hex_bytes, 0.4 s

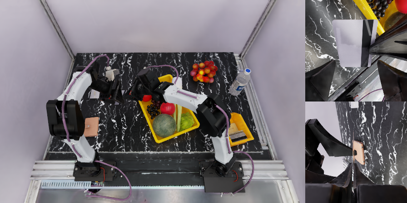R -148 805 504, -75 56 35, 57 82 -8, 1. L -188 821 481, 61 79 8, 76 -56 -32, 75. Camera 963, -1 86 50, 100 1 0

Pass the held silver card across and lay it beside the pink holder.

800800800800800800FFF80980080380080080045B
